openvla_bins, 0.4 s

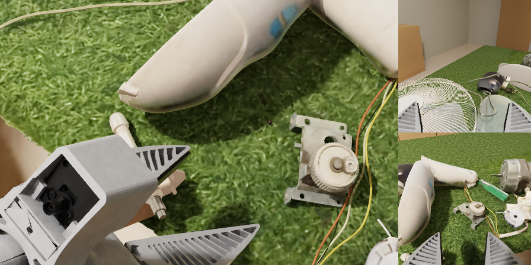R 4 45 744, 56 -19 81, 64 72 -28, 62. L -318 -391 792, 94 11 31, 1 93 -36, 119. Camera 796, -1 -35 -94

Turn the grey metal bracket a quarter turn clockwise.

152 128 135 120 115 117 123 128 128 128 128 128 128 252
